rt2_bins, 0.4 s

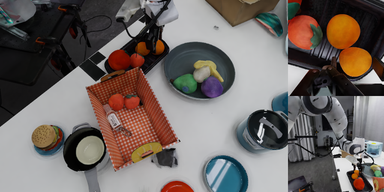R 613 -54 46, 5 5 -100, 13 99 5, 65. Camera 692 -549 577, -12 45 -89, 97 23 -2

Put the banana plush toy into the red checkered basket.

0 175 116 153 113 124 201 63
